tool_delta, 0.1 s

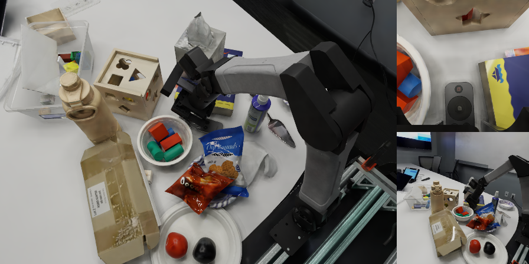R 4 672 382, -38 91 15, 38 1 93, 56. Camera 701, 0 89 45, 100 0 0

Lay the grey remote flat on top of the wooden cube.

R490498514501497501499
